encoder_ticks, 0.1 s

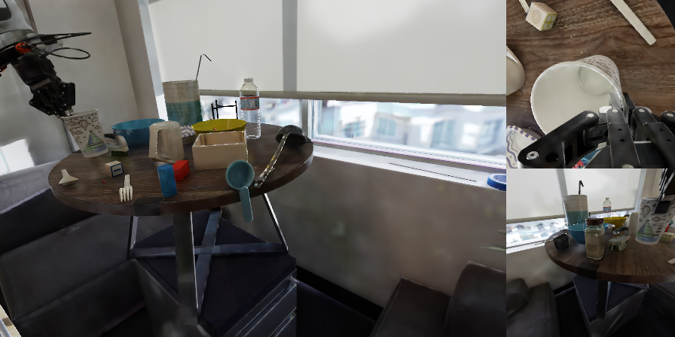R joints 14 -28 23 -138 -10 112 9, 360 200 123, 19 -27 -94, -47 82 -33, 7. Camera 70 -610 241, 75 55 -37, 58 -81 -5
2203,1728,2313,474,1938,3328,2146,7

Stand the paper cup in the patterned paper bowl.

2211,1729,2279,553,1974,3237,2087,7
